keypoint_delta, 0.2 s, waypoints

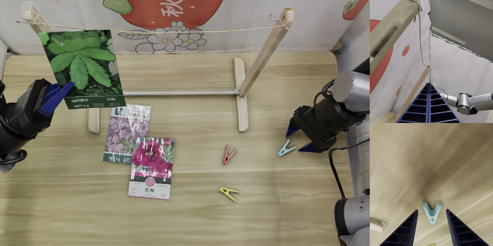R 304 925 149, -20 97 -16, 63 1 -78, 48. L -213 594 206, 75 -56 36, 4 -50 -86, 2. Camera 954, 0 98 21, 100 0 0

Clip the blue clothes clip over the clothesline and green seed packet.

R500510501504499491495498503 L500500500500502504500498496
